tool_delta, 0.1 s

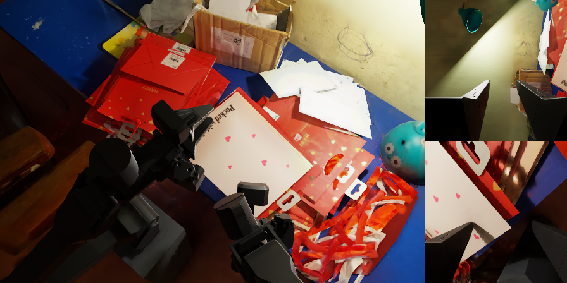R 78 820 191, 5 83 56, -7 56 -83, 84. L -10 565 303, 74 0 67, 0 100 0, 39. Camera 875, 0 91 41, 100 0 0

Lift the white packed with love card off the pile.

R502516497504498497499 L500500500500500500501
